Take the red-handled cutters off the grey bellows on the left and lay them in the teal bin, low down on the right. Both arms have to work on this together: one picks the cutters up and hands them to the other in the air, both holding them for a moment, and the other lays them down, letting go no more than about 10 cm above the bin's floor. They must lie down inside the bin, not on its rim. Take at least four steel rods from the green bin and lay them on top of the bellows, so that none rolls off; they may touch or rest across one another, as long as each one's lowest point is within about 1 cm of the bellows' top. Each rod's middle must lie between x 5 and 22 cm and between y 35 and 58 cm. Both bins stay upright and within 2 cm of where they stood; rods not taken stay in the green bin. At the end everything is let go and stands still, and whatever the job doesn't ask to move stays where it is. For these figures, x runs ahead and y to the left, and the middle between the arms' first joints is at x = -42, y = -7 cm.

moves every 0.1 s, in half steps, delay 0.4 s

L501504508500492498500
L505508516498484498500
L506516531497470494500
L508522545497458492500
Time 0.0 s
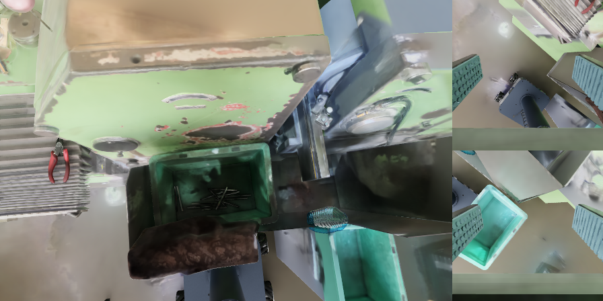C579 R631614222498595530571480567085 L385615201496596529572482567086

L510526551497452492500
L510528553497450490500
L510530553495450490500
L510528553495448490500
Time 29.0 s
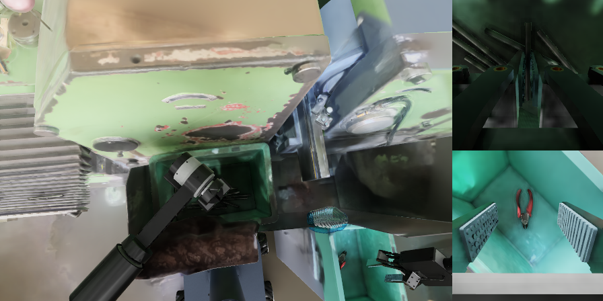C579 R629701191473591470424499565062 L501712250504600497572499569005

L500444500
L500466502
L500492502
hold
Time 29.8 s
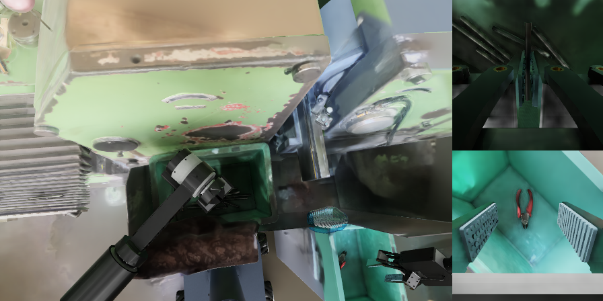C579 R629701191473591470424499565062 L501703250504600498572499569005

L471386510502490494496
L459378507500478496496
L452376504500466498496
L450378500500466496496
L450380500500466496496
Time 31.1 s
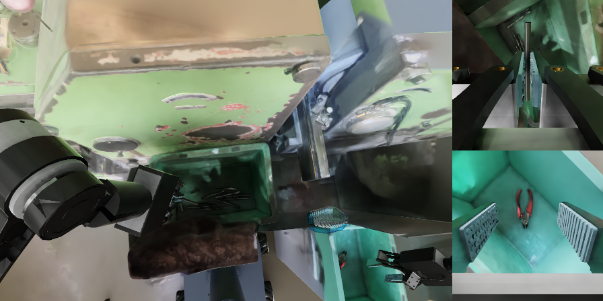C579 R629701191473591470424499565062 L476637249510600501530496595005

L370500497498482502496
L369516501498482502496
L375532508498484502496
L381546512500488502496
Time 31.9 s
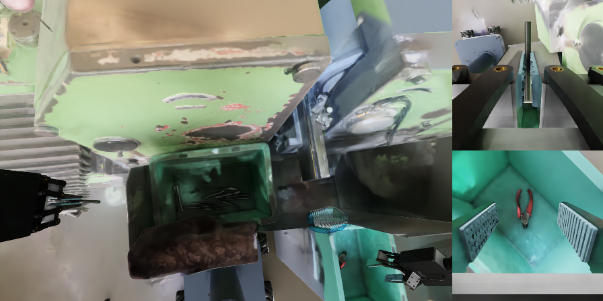C579 R629701191473591470424499565062 L429627248506600501505498600005

L408578523500490500496
L420582520498490500496
L449574510
L472566504
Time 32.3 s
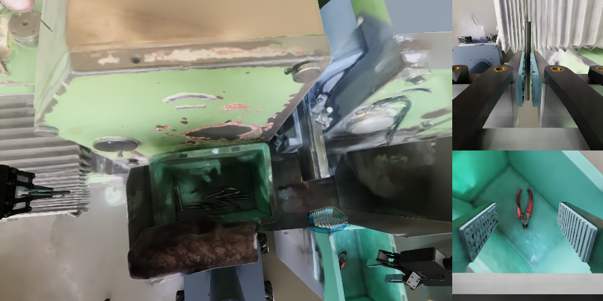C579 R629701191473591470424499565062 L402643253505600501497499600005

L488544499
L496526498
L498512500
hold
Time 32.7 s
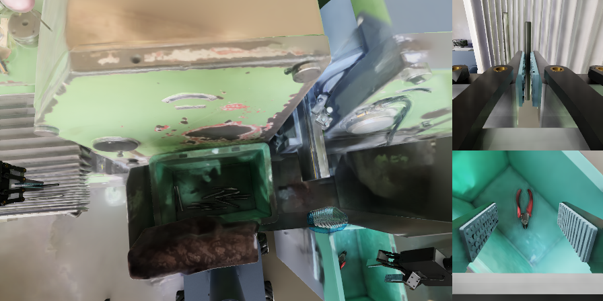C579 R629701191473591470424499565062 L388660256505600501491500600005

hold
hold
L500502500
L500504500
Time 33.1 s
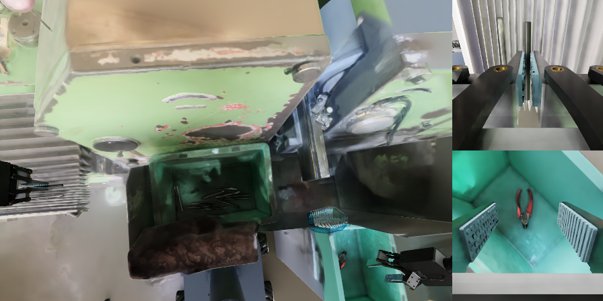C579 R629701191473591470424499565062 L387665256505600500491500600005

L500502500500500500514
L500500500500500500511
L500500500500500500510
L500498500
L502474500
L504448500
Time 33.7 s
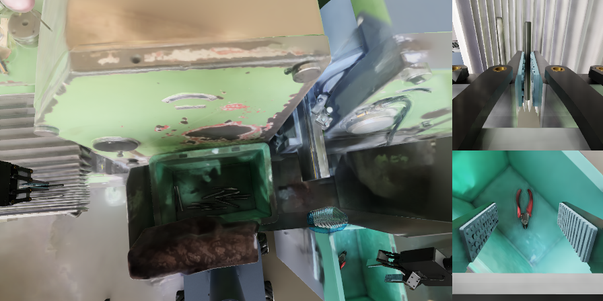C579 R629701191473591470424499565062 L387665256505600500491500600010

L533426493
L561412485
L584416481500502498513
L594424478500502498513
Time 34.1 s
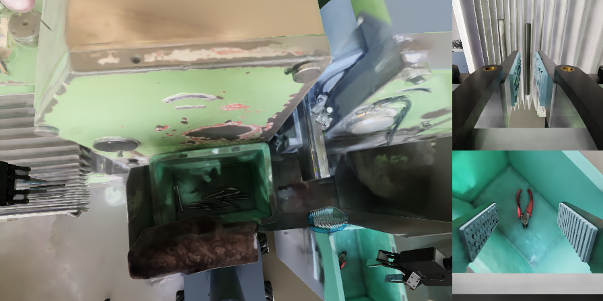C579 R629701191473591470424499565062 L387662256505600500491500600015

L600426476500502498510
L600428476
L604434480
L610442483
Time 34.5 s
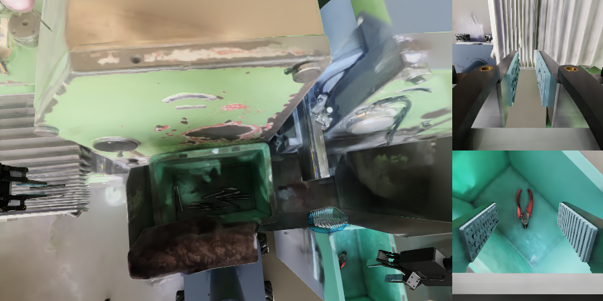C579 R629701191473591470424499565062 L401645253506600500491500600021

L615454487502502498500
L621466492
L623482498
L624496502500500498500
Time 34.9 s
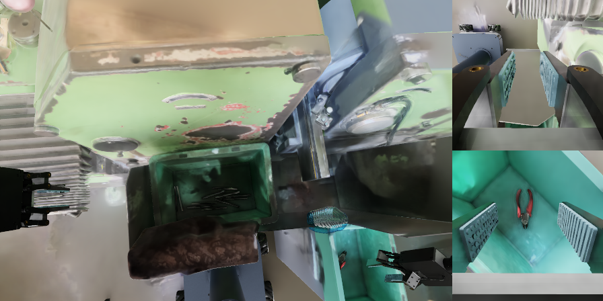C579 R629701191473591470424499565062 L423630248507600500491500600026

L624516506
L622532506500502498500
L604562507
L586586509
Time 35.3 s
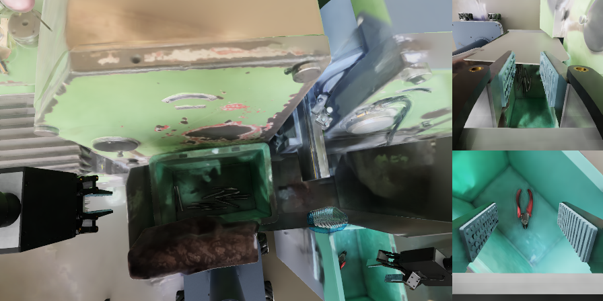C579 R629701191473591470424499565062 L449624247508600501491500600026

L578598508498502496500
L572602506498502494500
L570602504501500490500
L572602504501502486500
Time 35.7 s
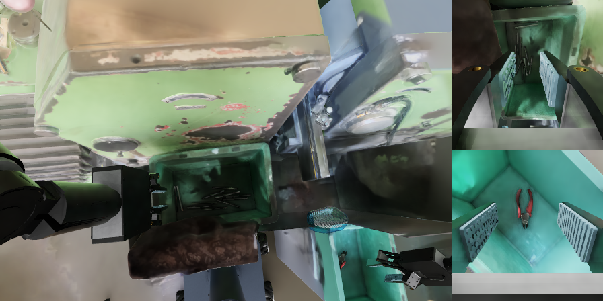C579 R629701191473591470424499565062 L472633249509600502491499600026

L574602502499502486500
L576602500499500488500
L574600500499502488500
L574600500499502486500
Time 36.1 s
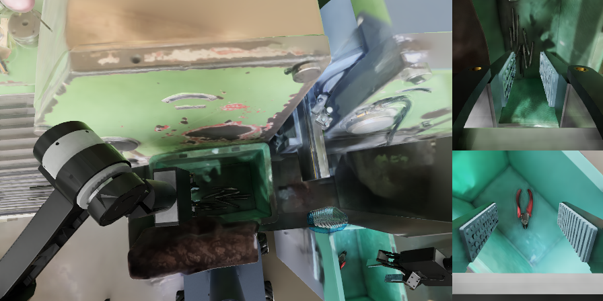C579 R629701191473591470424499565062 L489655251515599502492500600026

L572602498499502488500
L571604494499502490500
L561592491
L551580490498500500500
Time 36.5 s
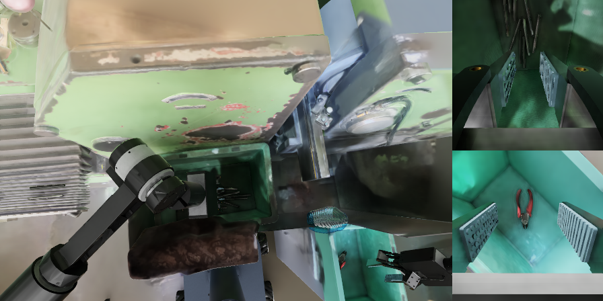C579 R629701191473591470424499565062 L505677252525597501493501600026

L537560491
L527542492
L514520495
L504504498
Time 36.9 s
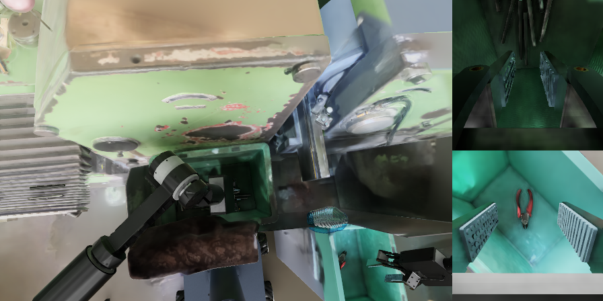C579 R629701191473591470424499565062 L518698251531595500493502600026

hold
hold
hold
L506514498
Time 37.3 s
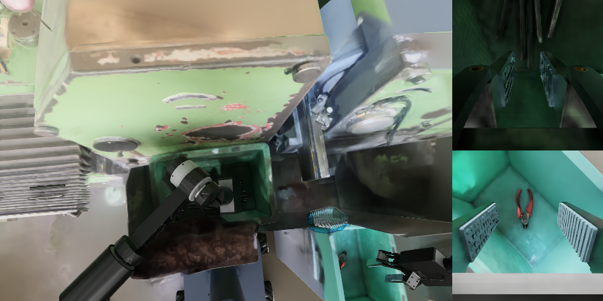C579 R629701191473591470424499565062 L523705250531595500493502600026

L510528495500504500500
L510528495
L510526497
L508520499
L504512500
L502508500
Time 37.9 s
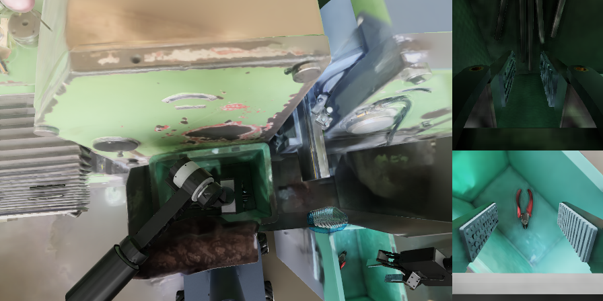C579 R629701191473591470424499565062 L524708250531595500495502600026

L502506500
hold
hold
hold
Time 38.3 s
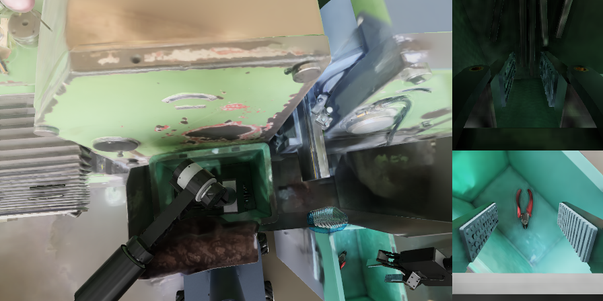C579 R629701191473591470424499565062 L526712249531595499495502600026

hold
L500500500500500500493
L500498500500500500493
L500500500500500500476
L500500500500500500482
L500500500500500500490
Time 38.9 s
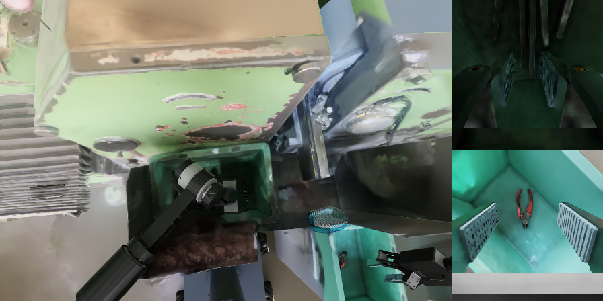C579 R629701191473591470424499565062 L526712250531595499495502600025

L500500498500500500490
L500500500500500500490
L496490500
L494480500
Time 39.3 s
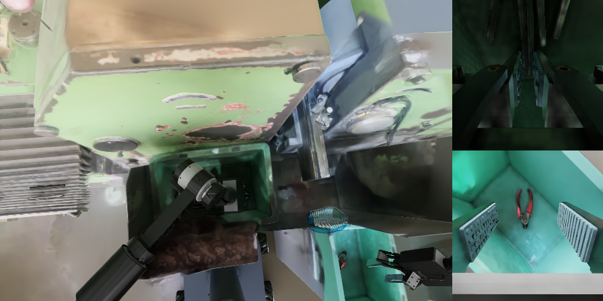C579 R629701191473591470424499565062 L526712250531595500495502600011

L488462503
L481446506
L488466505
L496492504
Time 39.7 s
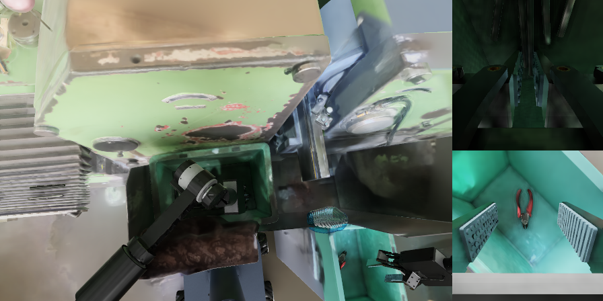C579 R629701191473591470424499565062 L526712249531595499495502600011

hold
hold
L486478501
L474456504
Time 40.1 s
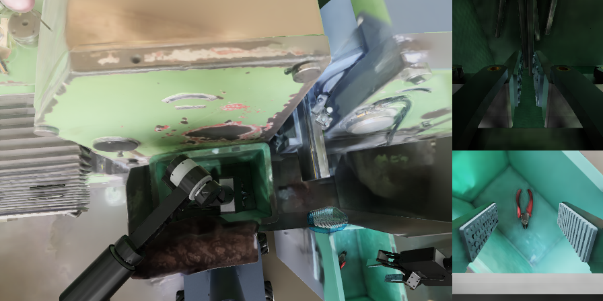C579 R629701191473591470424499565062 L523704251531595500495502600011

L453428508502498500490
L435406511502496500490
L425398508502496506490
L423398504501498514490
L424398502501498514490
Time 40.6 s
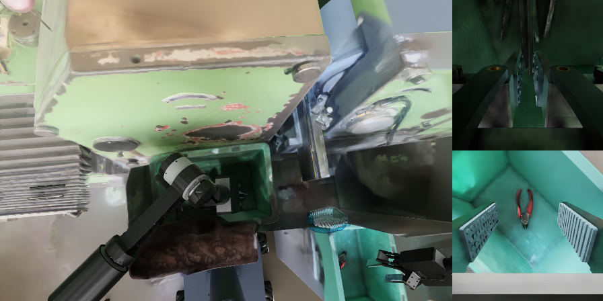C579 R629701191473591470424499565062 L519697250531595500495502600011

L426398500501498514490
L424398500501500514490
L424398498501498514491
L426396496501498512491
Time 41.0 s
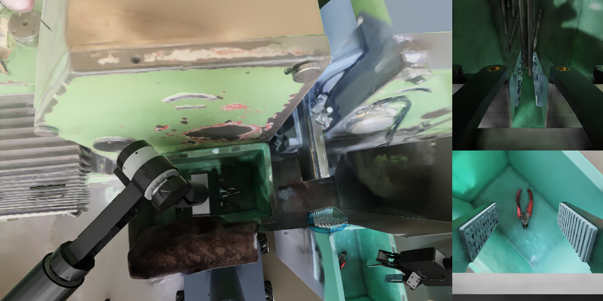C579 R629701191473591470424499565062 L504676251525597501493501600011

L428396496501500510491
L430396494500498502491
L431396490500498494491
L414412493501500490491
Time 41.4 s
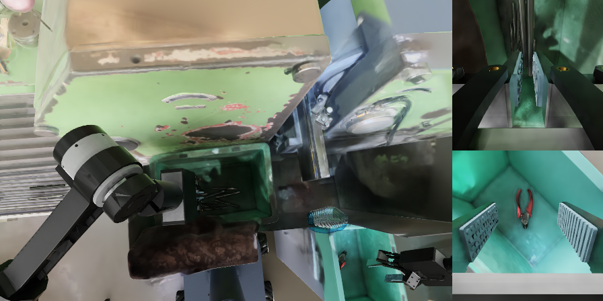C579 R629701191473591470424499565062 L487654250514599501492500600011

L398430492501500490491
L384456492501498490491
L376476494501498490491
L373498502501498492491
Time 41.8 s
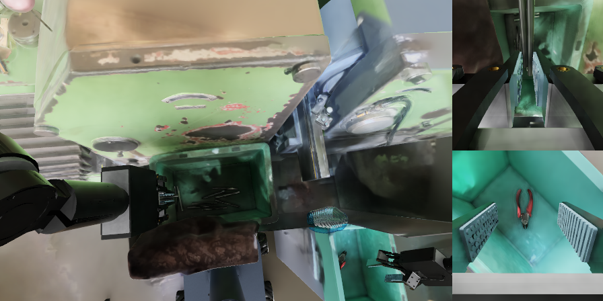C579 R629701191473591470424499565062 L471632249515599502492500600010

L375514506501498492491
L382534516501498492491
L386548525500498494491
L395560533500498494491
